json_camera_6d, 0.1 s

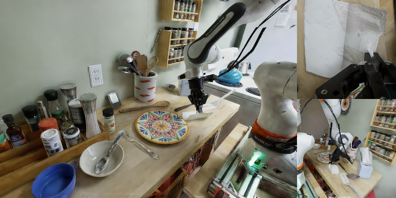R 266 59 762, 13 99 2, 38 -3 -93, 10. Camera 462, 5 -88 -47
{"arm": {"position": [0.266, 0.059, 0.762], "rotation": [0.917, -0.133, 0.376, 0.376, -0.029, -0.926], "gripper": 0.010}}

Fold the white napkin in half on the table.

{"arm": {"position": [0.267, 0.058, 0.765], "rotation": [0.920, -0.145, 0.364, 0.365, -0.020, -0.931], "gripper": 0.000}}
